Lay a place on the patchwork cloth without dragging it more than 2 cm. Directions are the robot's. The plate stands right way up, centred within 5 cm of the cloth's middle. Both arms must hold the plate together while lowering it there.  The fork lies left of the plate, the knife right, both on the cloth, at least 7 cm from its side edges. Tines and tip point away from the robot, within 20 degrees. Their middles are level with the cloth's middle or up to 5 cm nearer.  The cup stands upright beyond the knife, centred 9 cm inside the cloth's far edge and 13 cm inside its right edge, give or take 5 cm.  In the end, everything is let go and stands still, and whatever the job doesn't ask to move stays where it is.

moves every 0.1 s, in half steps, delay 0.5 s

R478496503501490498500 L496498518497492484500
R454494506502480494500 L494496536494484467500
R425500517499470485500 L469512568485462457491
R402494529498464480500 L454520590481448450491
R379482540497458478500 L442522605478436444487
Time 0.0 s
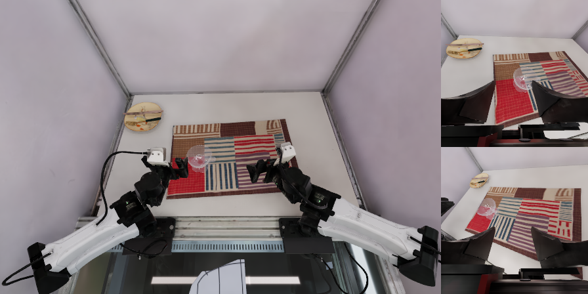C560 R527671332458526587590525536085 L448668339516516597598489486085

R366476544497454478500 L440516613479432441493
R356478548495450477500 L441508615483428437489
R354478549495448475500 L441510617484424438493
R355482551494450475500 L439510615484422440489
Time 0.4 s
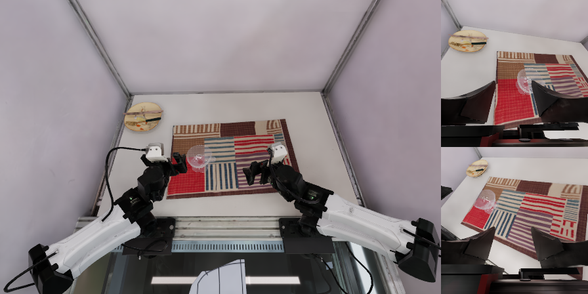C560 R521678333453538580588517544085 L441675346500526596598482505076

R362490548492450472500 L437522610479422443493
R379490542493456477500 L435528601476424446489
R393488539494462479500 L436530593474424450494
R421486529499472485500 L440530581473428453491
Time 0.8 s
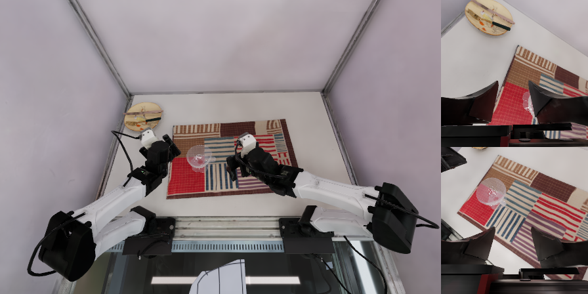C560 R501680340445553565579508561085 L430684363472547584583468546064

R442484523499480489500 L445528572474432458495
R470488509502486494500 L447528558473438462492
R486488504501490496500 L450528549472442463495
R494488500503494499500 L456524538473446468493
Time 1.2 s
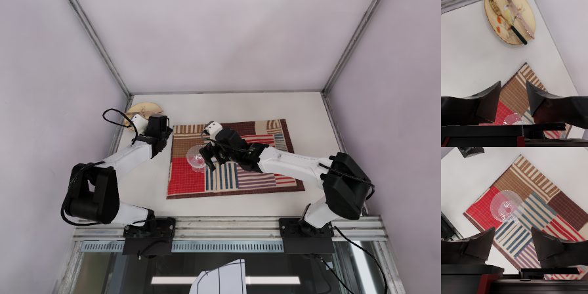C560 R479680348440563550566502576085 L419689382457564563550459576052

R493486502 L458522532474450470500
R491484503 L462520525475454473494
R490482505 L465518522476458475500
R492484506 L468512521480464479500
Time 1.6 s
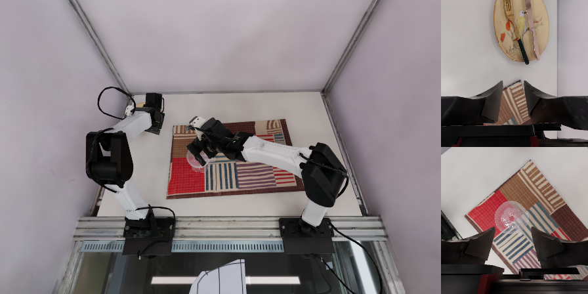C560 R473680351440566545560500580085 L411693398454578542517461591043

R494488504 L471508518483470482500
R497496501 L477504507487476487500
L482502498490482491500
L488500486489488494500
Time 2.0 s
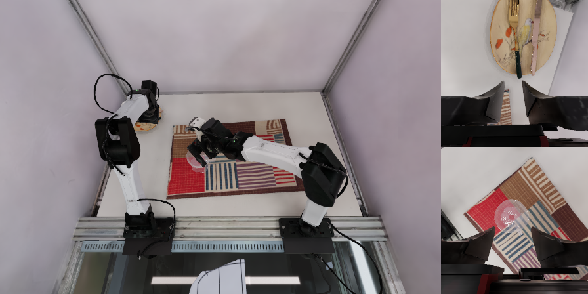C560 R473679351440566544559500581085 L405697409458587526493468594037

L493496483491492495500
L493494483492492498500
L493496483494494498500
L490494484496494499500
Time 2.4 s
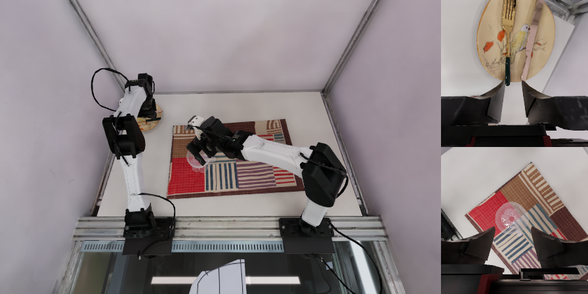C560 R473678351439565545559499581085 L401698415461590520480471593036

L492496487496494499500
L492496487496496501500
L493494489
L497494495
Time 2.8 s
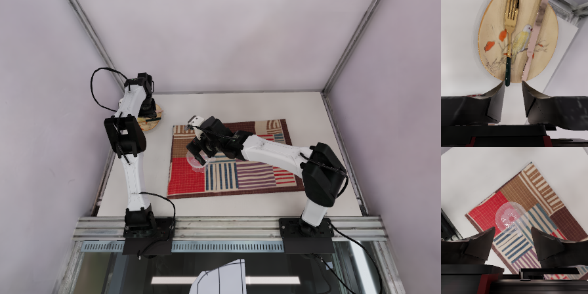C560 R473678351439565545559499581085 L402698415462591518478473594036

L497494501
L499494504
L499494504
L499496502
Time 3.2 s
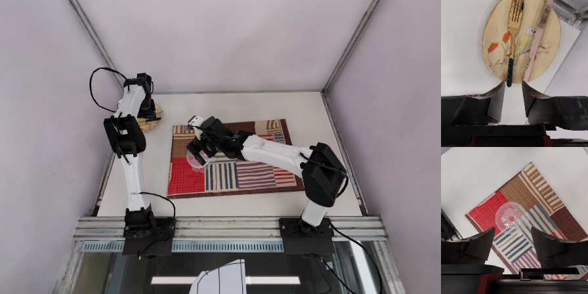C560 R473678351439565545559499581085 L401699413462591515476475594036

hold
hold
R508518490497504482493 L495496509506510502500
R513536479495510463493 L492494518512518502500
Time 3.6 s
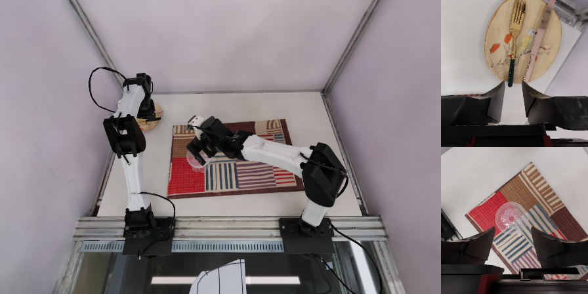C560 R473678351439565545559499581085 L401698413462591515476475594036

R494542467496510448485 L484516505508522502500
R476546450499508439489 L477526494504524501500
R453542451503506446483 L475520500506518500500
R442538460507506454490 L477514513509514499500
R462554481505508466488 L485510520511512497500
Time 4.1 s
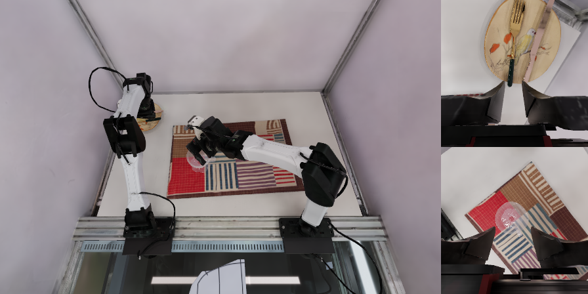C560 R472678352441567545559498581079 L400700413462591515478475594036

R482570496504510474494 L491514516507510498500
R515584507503510478494 L499514510505508497494
R523584512502510482500 L503508505503508497494
R522572516504510489495 L505506504501506496490
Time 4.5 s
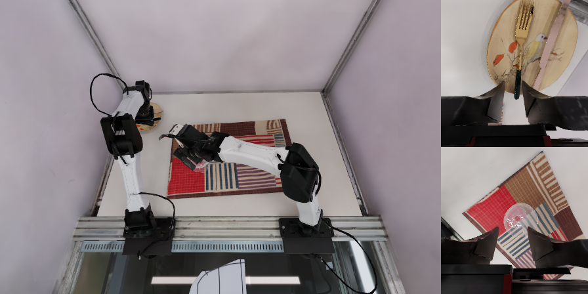C560 R459683344455578544555485582061 L396708411462591515483478596036

R520566515503508490500 L506508500499506497494
R521562513502508492494 L504506499499506497495
R521556513502508492500 L504506499499506497500
R521542513504508493492 L504506499
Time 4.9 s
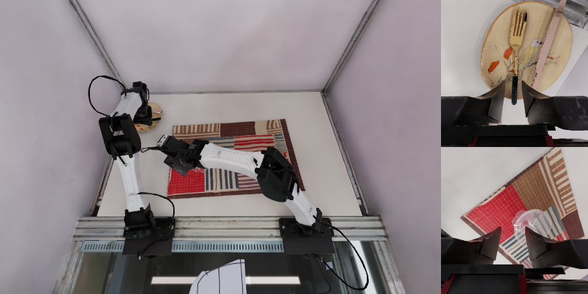C560 R455693343463582544553480582054 L394709413462591518485474595031

R521530513504508493494 L503506499
R519520513504508495500 L501504498
R519516513504508495500 L501504498
R522516511504508495500
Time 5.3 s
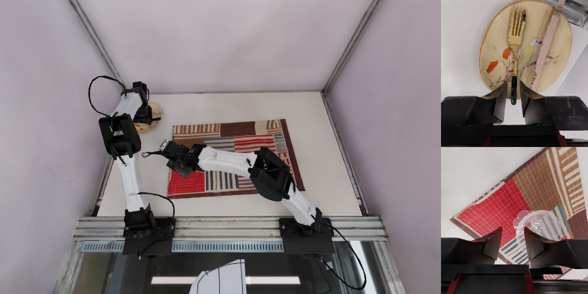C560 R455701343465583544553479582048 L395709413463591519486475596025

R522516511504508493500
R520516509502506494490
R515508507501504496491
R508504502501502498493
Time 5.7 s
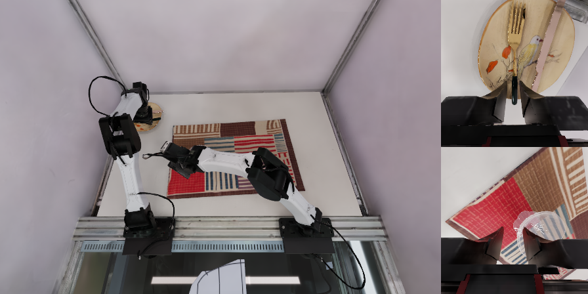C560 R455702343465583544553479582043 L395709413464591519487475596025

hold
hold
R497498497
R497498497500500500465 L500500500500500500475
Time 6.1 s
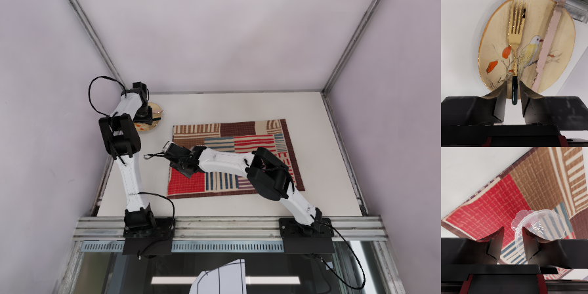C560 R458704344468583546555477581034 L395709413464591519487475596025

R497498497500500500465 L500500500502500501475
R499498497500500500476 L500500500500500500484
R496500492496498501490 L501500498500500500488
R496500492496498501490 L500500500500500500488
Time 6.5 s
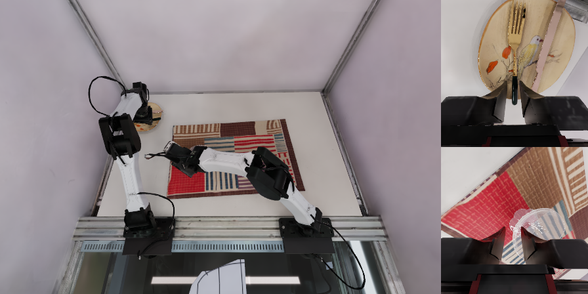C560 R458705345469583546555476580034 L395709413464591519487475596025

R496500492496498501490 L501500498500500500488
R503486490494498498490 L501484490496500499490
R510470489493498496490 L502468480492500499490
R508446490495498496490 L501442484494500500490
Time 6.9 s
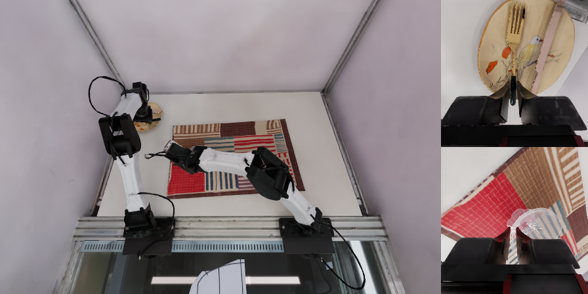C560 R459704346470582548556474579011 L395709413464591519487475596013

R502426494 L501416492
R496418501501498503490 L498404508504500501490
R492418506504500508491 L497408516510500501490
R496438505504500506491 L499448504
R499450504505500504491 L502472492
R496452505504500506491 L501474496
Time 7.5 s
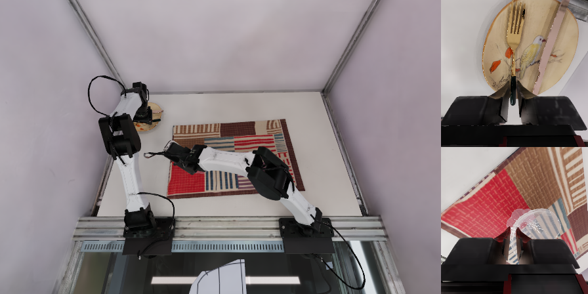C560 R460702344472585545555476580010 L395707411465592515487479597013

R496452507506500506491 L499472502
R495454509506500506491 L501472504
R494454506506500506491 L501472504
R493456508506500508491 L500474506
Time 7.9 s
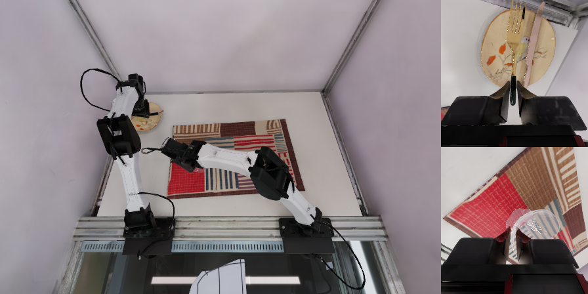C560 R459698344472585544555477580010 L395699413464592519487476596013

R496464507506500506491 L501478504
R500472506505500504491 L501484504
R499478504 L499490502
R501486504 L500492500
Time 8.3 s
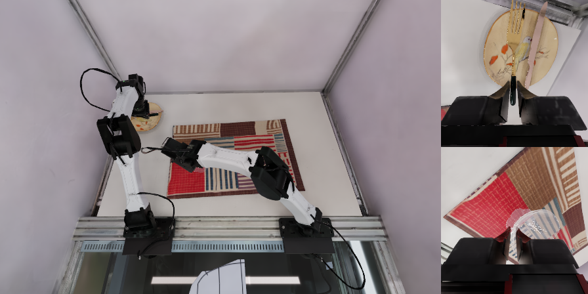C560 R459696344472585544555477580009 L395698413464592518487476596013

R501494503 L500494500
R503500503 L500494500
R503502503 L500494500
R503502503 L500494500
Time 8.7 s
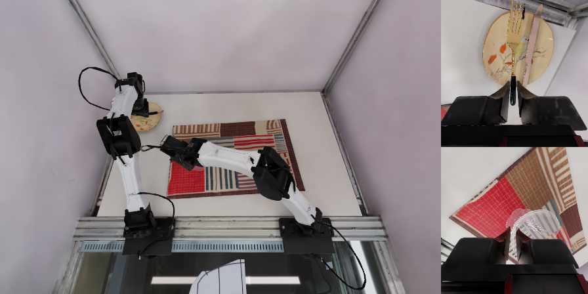C560 R458693344469584545556477580009 L395696413464591519487475596013

L500496500
hold
hold
hold
hold
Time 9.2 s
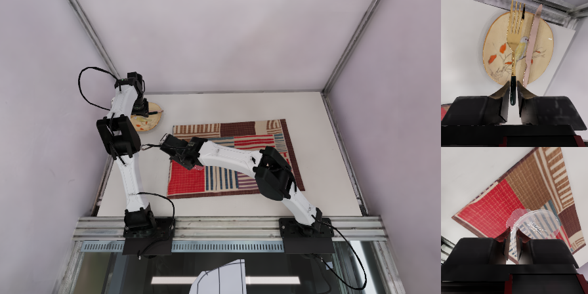C560 R458692345469583546556477580009 L395696413464591519487475596013

R515492513501504504491 L510482503506508502490
R529482526504510508491 L516462508514516502490
R559484545504518508491 L534464492513530504490
R583488567502526507491 L546470481513540504490
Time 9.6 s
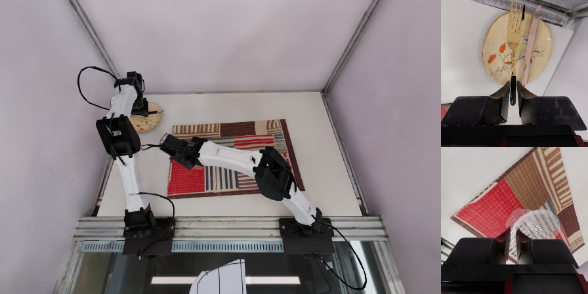C560 R458692345469583546556476580009 L395695413464591520487474596013

R608500588503534505491 L572490467509554505490
R624512597501538503491 L591508458506564506490
R633524596500540500491 L609524443503574505490
R634524592498540499491 L619530432500582506490
R630522591499540502491 L627532422501588504490
R630520591499540502491 L631534415501592504490
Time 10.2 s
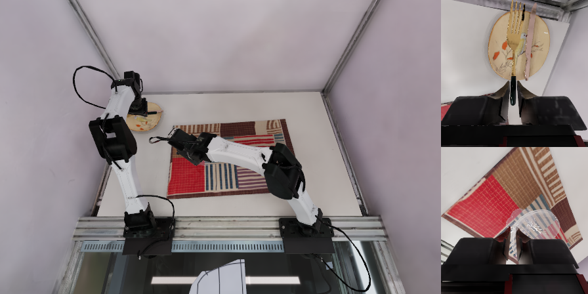C560 R470688352472582550563476574009 L399689407466590527500471596013

R631518589499540502491 L635536409501594504490
R631516589499540502491 L635538408501594504490
R631516587499540502491 L635538408499594504490
R632516585499540502491 L634538405499594504490
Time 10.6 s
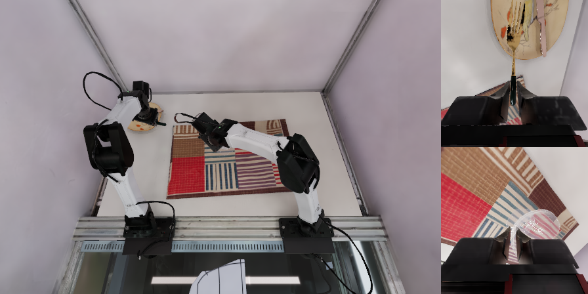C560 R492690367485583553576475560009 L415692392477591534534475590013

R624512591503538505491 L635538403499594502490
R612510600506536506491 L634538401497592501490
R578532582504526506491 L630536410502586501490
R550566560501518503491 L631532421505580497490
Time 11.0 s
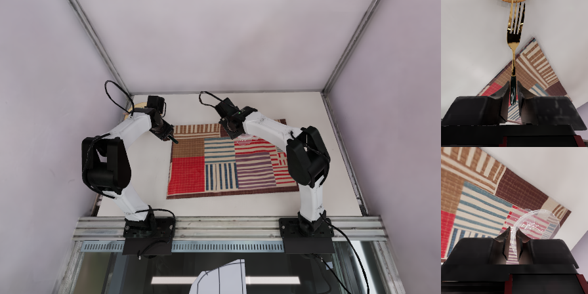C560 R513690381497583555587475542009 L435696375492592539571478567013

R518598527494508500491 L591554446505556497490
R500610506490502499491 L554576465501536498490
R497604497490500499491 L518582483497516501490
R498594493490500499491 L502580492495506503490
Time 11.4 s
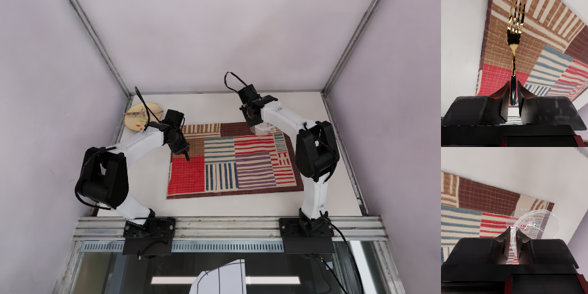C560 R534686395507581559595476522009 L455699358508592537593480529013

R495576496492500499491 L505564497495504503490
R494564500494500500491 L504548501
R494558498494500500491 L506536502
R495558496492500499491 L504532499
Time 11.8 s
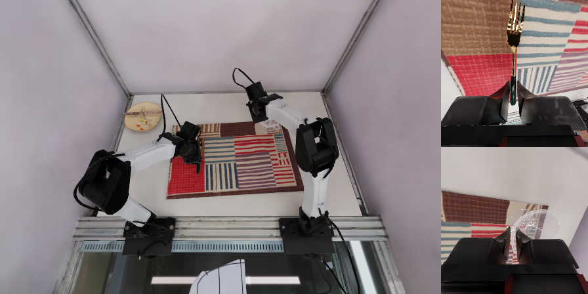C560 R538693398509581558595476519009 L466704349518592535598479506013

R497560495490500499491 L505534497495504503490
R497560495490500499491 L504534495495504503490
R498554493490500499491 L502532494495504503490
R498538493494500500491 L499520496
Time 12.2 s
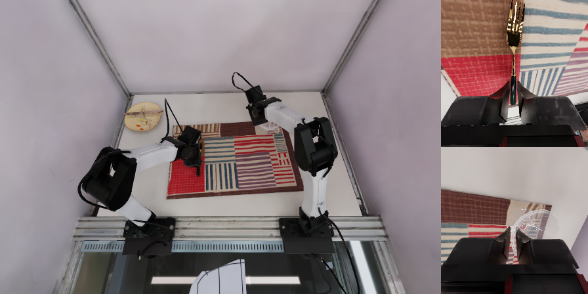C560 R538695398509581558595476518009 L466708349517592535598479506013

R497512497 L503508499
R494500500
R494500498
R494500498 L499502496
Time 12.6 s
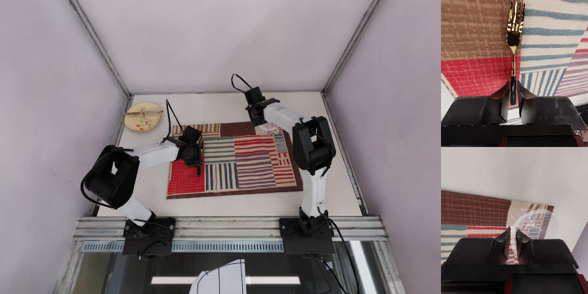C560 R538701398510582556595475519009 L466711349516593533598481506013

R494500498 L499502496
R494500498 L499502496
R494500498 L499502496
R494498498 L499502496
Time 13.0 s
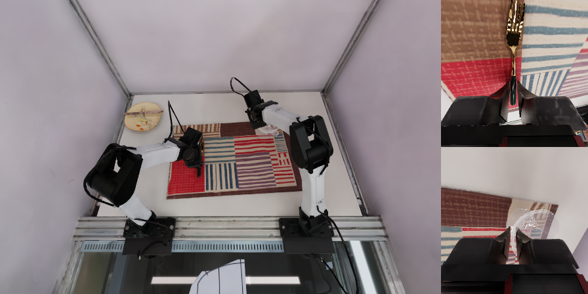C560 R538703398511583555595475519010 L466712350517593534598480505013

R494500498 L499500496
R496500499 L499500496
R496498499 L499502496
R496498499499500502537 L499502496497500501519
R496498499499500502537 L499500496497500501519
R498498499499500502533 L499500497497500501517
R504494501
R506494500
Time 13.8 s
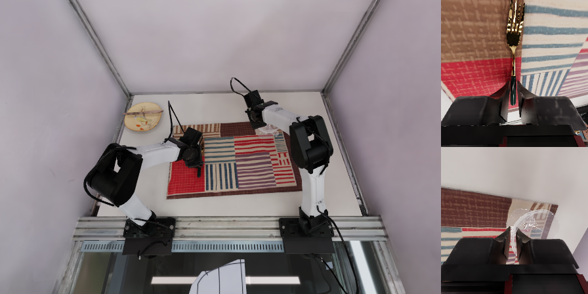C560 R538703398511583555595474519010 L466712350517593534598480505013

R508494501
R508494501
R505458504509500499500 L490474486497498503500
R501422504516500501500 L480450472494496506500
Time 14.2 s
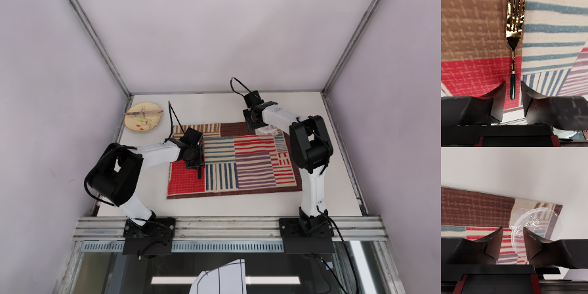C560 R536704397508583555596478519045 L466713349517593532598480505031

R499380508526500504508 L473410498502484501500
R497346510534500505508 L474372536516474495500
R514336496538498500510 L451384593527450490500
R530344480537498491505 L417420626527428494500
R573404438523496474500 L382464636521412499500
R608456409511496459500 L373488637516406501500
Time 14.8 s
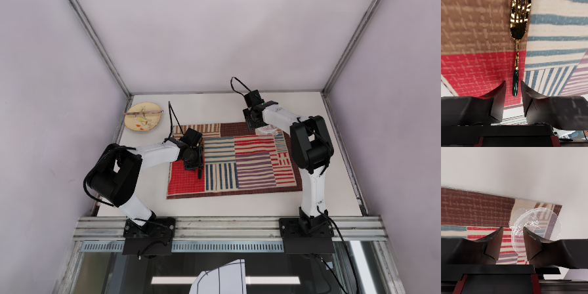C560 R536699398507582557596479519047 L463711344514596526599484506031

R632494385500496448500 L378492641517406499500
R641498384497496444500 L380486648521406499500
R643486391500496443494 L379480652525404500500
R646474394504496444494 L377478651527404502500
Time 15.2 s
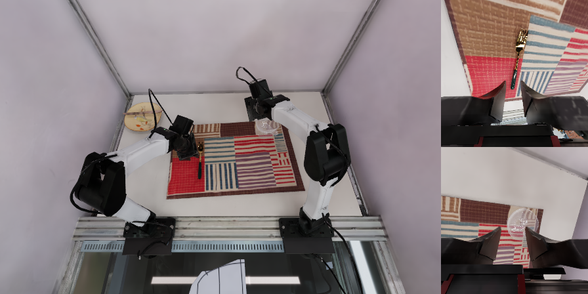C560 R538676396505570571596477516056 L455697358510592539594478528031

R646470394502494442491 L376478649527402502500
R642472393500492441495 L372482641524402504500
R638476394496488442493 L369484630522406505500
R636482393492486441495 L370486621519408506500
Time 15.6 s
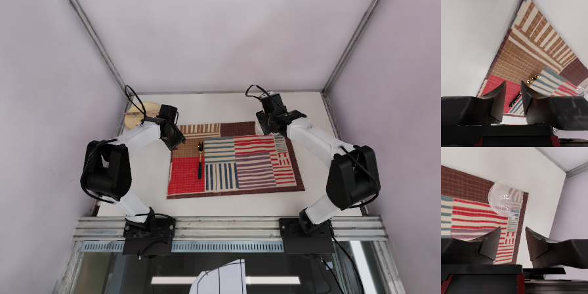C560 R556677375517570569588458522056 L438699375492591540574479564031

R632480394493486443492 L380486610517416506500
R628482392493486445495 L388484598515424507500
R620482396495492452494 L404484580515436507500
R608484403495496458500 L415482567513446506500
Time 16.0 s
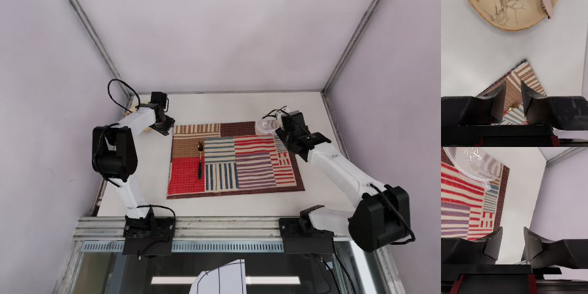C560 R576674357530563571575438524047 L422699397474588540542473587031

R578494429491498470500 L430484547511458506500
R552502452488496477500 L442482536510466508500
R521516482483492488500 L453486516506476508500
R503518497485490495500 L460486506506482508500
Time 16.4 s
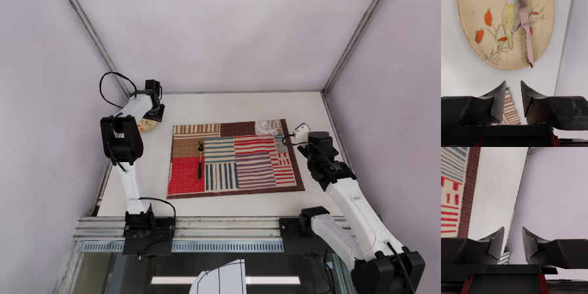C560 R597669339543551574559422520040 L409699415461585535511467594031

R496516505488490498500 L466486501504486508500
R497514503492494499500 L465486503506488508500
R499514504492496499500 L465486503506488508500
R499514502494496500500 L467484506506488508500
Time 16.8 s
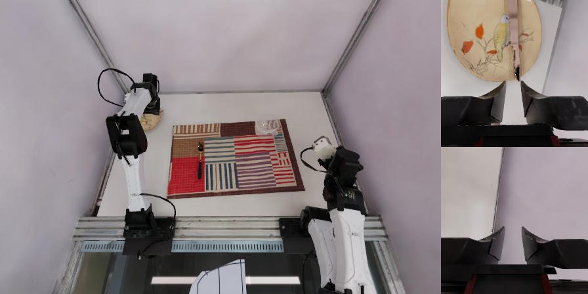C560 R609666328553543573549414516038 L404699422457584532499464593031

R499512502494498500500 L468486506506490506500
R499510502 L477486505504492506500
R500506500 L489494503503496503500
L499496504
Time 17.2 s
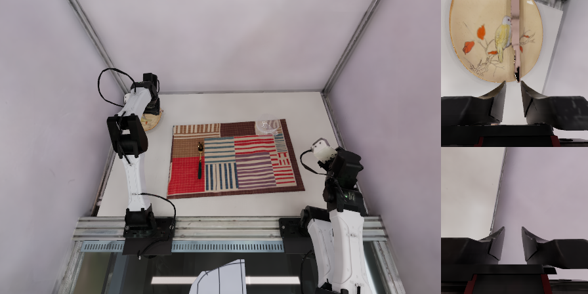C560 R608666328552544573547414519038 L404699422456584531497464593031

L505500504
L505500504
L506500502
L506500502
